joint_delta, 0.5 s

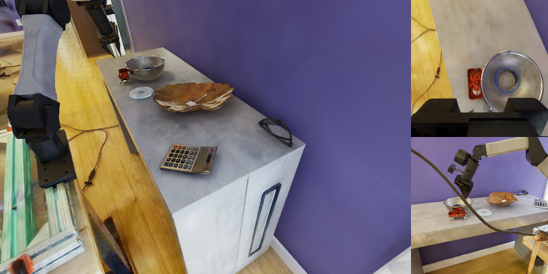R joints 58 139 129 -50 0 -13, 305 463 144, 26 42 -87, 93 -35 11, 26. Camera 118 -530 433, 41 65 -64, 83 -56 -4

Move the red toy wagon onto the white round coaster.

R516503493484467486501
